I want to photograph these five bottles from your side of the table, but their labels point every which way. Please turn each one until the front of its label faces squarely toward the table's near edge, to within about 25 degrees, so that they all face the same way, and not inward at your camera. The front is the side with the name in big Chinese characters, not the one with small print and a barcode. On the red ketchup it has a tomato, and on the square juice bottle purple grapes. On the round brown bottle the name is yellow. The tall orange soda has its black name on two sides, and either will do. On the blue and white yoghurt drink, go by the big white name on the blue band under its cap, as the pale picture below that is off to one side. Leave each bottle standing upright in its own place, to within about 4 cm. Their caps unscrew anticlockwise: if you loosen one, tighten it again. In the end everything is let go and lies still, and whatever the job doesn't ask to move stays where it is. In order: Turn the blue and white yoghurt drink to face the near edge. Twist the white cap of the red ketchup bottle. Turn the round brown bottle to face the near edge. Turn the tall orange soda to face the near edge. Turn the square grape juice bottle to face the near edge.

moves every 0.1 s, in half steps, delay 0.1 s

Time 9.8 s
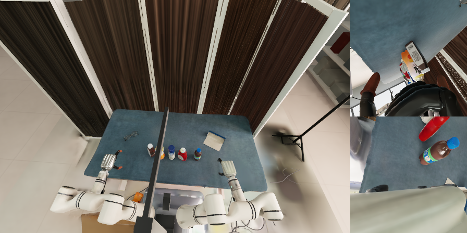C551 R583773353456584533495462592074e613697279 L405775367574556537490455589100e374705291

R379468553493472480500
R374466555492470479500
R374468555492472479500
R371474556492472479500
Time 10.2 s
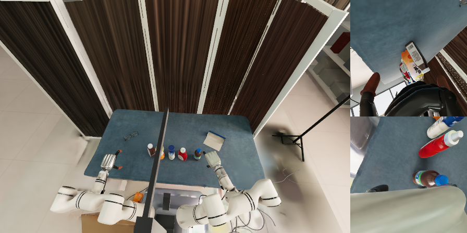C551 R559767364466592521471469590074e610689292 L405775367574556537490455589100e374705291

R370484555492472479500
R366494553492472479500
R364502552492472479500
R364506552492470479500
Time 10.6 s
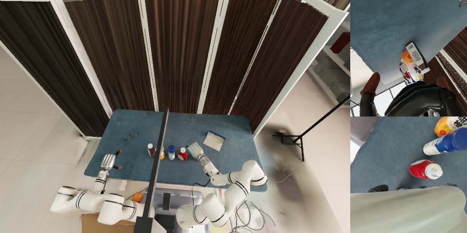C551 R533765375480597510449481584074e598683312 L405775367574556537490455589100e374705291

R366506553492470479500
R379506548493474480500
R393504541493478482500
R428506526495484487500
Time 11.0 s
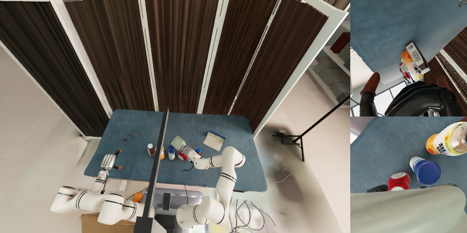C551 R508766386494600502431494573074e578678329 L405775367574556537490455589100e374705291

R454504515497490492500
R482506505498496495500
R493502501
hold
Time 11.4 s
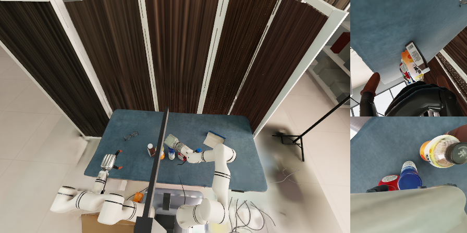C551 R500767389499600500427499568074e568675332 L405775367574556537490455589100e374705291

hold
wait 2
R501512503
R501522503
R503524499
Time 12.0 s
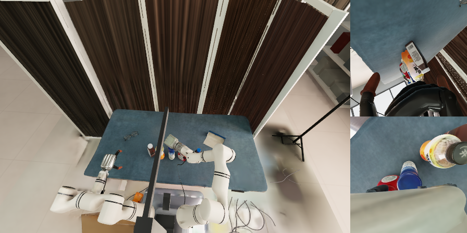C551 R500769389499600500427499568074e567677333 L405775367574556537490455589100e374705291

R502520501
R502514501
R502512501
R500512500
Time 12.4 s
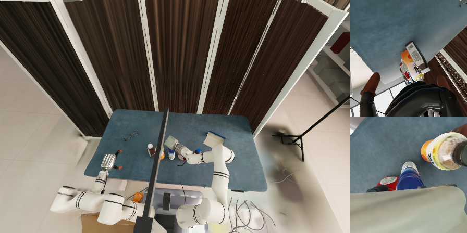C551 R500772389499600500427500568074e567680334 L405775367574556537490455589100e374705291

R500514500
R500514500
R502508501
hold
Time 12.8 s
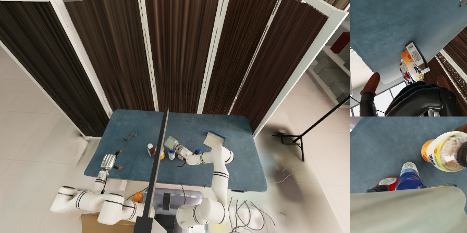C551 R500775389499600500427500568074e567682334 L405775367574556537490455589100e374705291

hold
hold
hold
R500500500499500502460
R500500500499500502460
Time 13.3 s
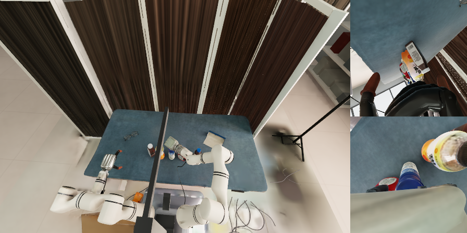C551 R500775389499600500427499568062e567683334 L405775367574556537490455589100e374705291

R500500500500500500460
R498500499500500500463
R498500499500500500463
R500500500500500500463
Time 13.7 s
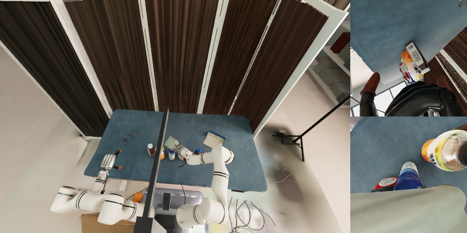C551 R500775389499600500427499568042e568682334 L405775367574556537490455589100e374705291

R500488500
R500476500
R499480502502504501490
R501492503502510501490
R502500501500526500490
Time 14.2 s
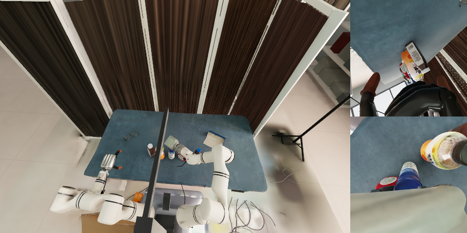C551 R500772389499600500428499570042e565680334 L405775367574556537490455589100e374705291

R500500500500542500490
R498498499500560500490
R500498500500572500490
R498498499500578500490
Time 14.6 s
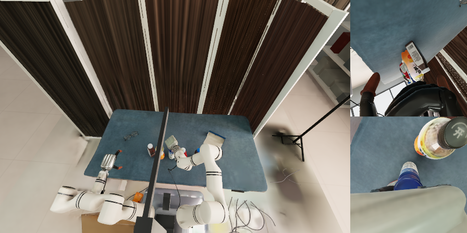C551 R500772389499600500456499590042e549679335 L405775367574556537490455589100e374705291

R498498499500578500490
R498500495500578500490
R498500495500576500490
R497502492499560502490
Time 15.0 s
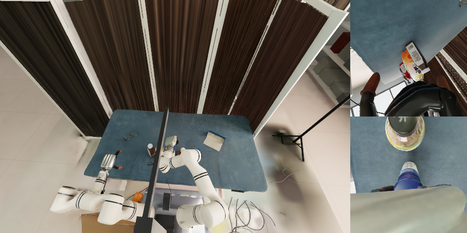C551 R500772390500600501511499599042e526686332 L405775367574556537490455589100e374705291

R496502494499546502490
R499500497500528500490
R496500498499516502490
R498506499500508500490
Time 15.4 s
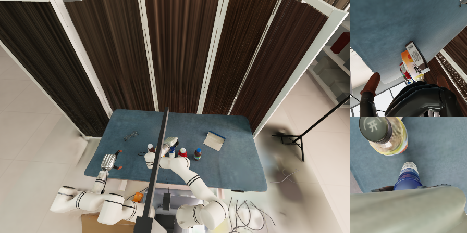C551 R500772389499600501539500592042e514695326 L405775367574556537490455589100e374705291

R499508502
R500512500
R501510503
R501508503
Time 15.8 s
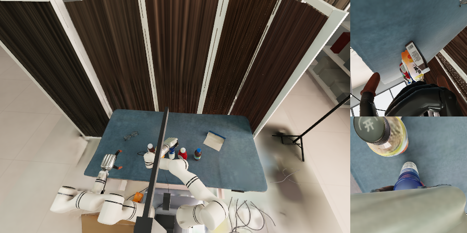C551 R499775389499600500541500591042e512697325 L405775367574556537490455589100e374705291

R502502505
R502498505
hold
hold
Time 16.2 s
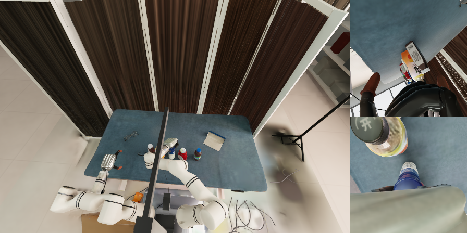C551 R499775389499600501541500591042e512698325 L405775367574556537490455589100e374705291

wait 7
R500500500500500500533
R500500500500500500533
R500500500500500500524
R499502497499500502506
hold
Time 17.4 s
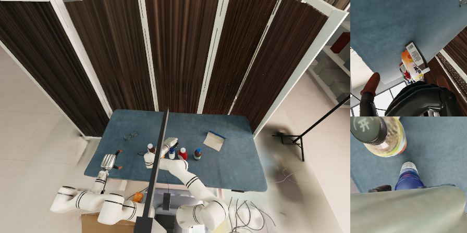C551 R499775390499600502541499591064e512698325 L405775367574556537490455589100e374705291

R499502497
hold
R499502497498494499500
R501502498500490500500
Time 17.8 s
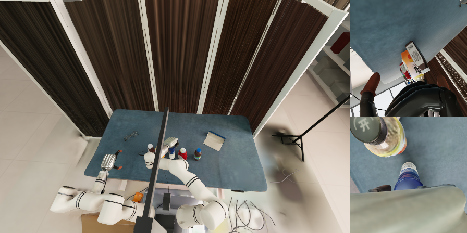C551 R499775389499600501541499591064e513697326 L405775367574556537490455589100e374705291

R501498503502476501500
R503498503501460498500
R505498504501438498500
R504498506500422500500
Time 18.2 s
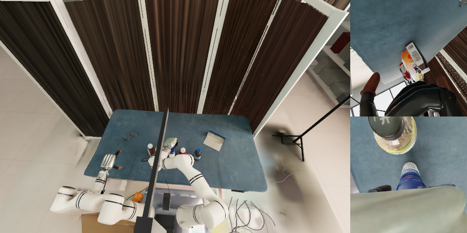C551 R499775389499600501519499598064e522691331 L405775367574556537490455589100e374705291

R505496504501414498500
R505496504501412498500
R504500500500424500500
R507502499500436500500
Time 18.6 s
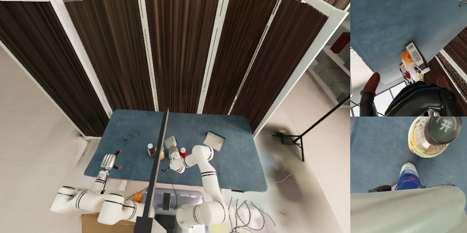C551 R499775390498600501460499592064e545682336 L405775367574556537490455589100e374705291

R503502497499456497500
R505502498499474497500
R500498500500490500500
hold
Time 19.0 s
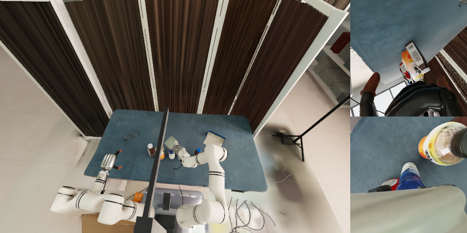C551 R500775390499600500436500577064e559680335 L405775367574556537490455589100e374705291

hold
hold
hold
R498500499499500502460
R498500499499500502460
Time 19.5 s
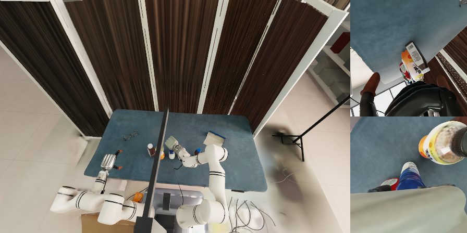C551 R500775390499600500436499577055e560680335 L405775367574556537490455589100e374705291

R500500500500500500460
R500500500500500500464
R500500500500500500464
R500500500500500500464
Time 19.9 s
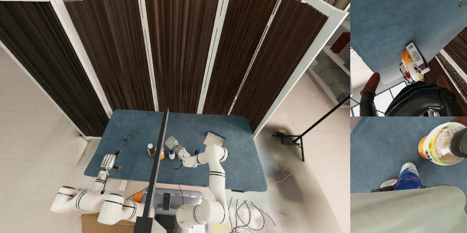C551 R500775390499600500436499577041e560680335 L405775367574556537490455589100e374705291

R500488500
R500476500
R499480502502504501490
R499492502502508501490
R499498502500524500490
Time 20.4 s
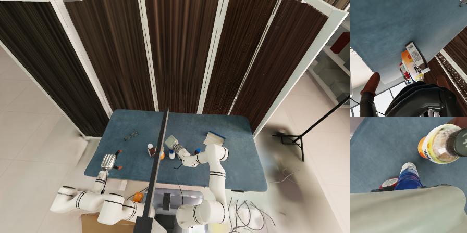C551 R500772389498600500438499578041e558677335 L405775367574556537490455589100e374705291

R499498502500538500490
R498498499500554500490
R498500499500566500490
R496498500500570500490
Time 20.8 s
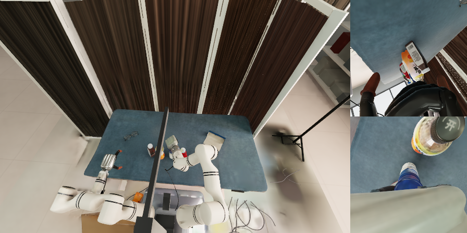C551 R500772390499600500465500594041e544678335 L405775367574556537490455589100e374705291

R498498499500570500490
R498500495500570500490
R496502494500568500490
R496502494499554502490
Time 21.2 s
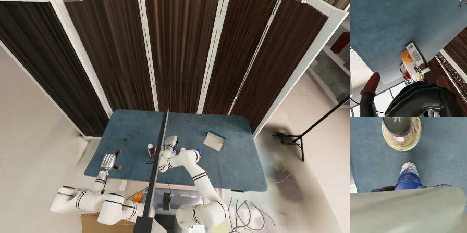C551 R500772390500600501515499599041e524685331 L405775367574556537490455589100e374705291

R498502495499540502490
R499500497500526500490
R499500497502514501490
R499506497
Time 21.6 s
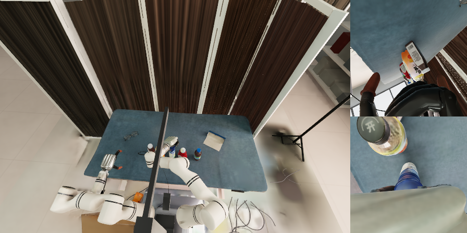C551 R500772390499600501539500592041e513694326 L405775367574556537490455589100e374705291

R500510500
R499512502
R500510504
R500506504
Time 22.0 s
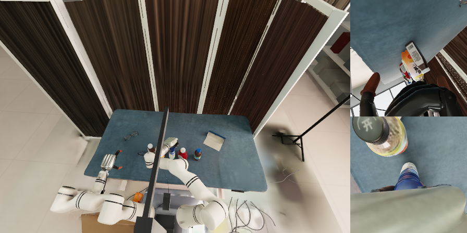C551 R499775389499600501541500591041e512696325 L405775367574556537490455589100e374705291

R501502503
hold
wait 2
R501500503500500500538
R502500501500500500538
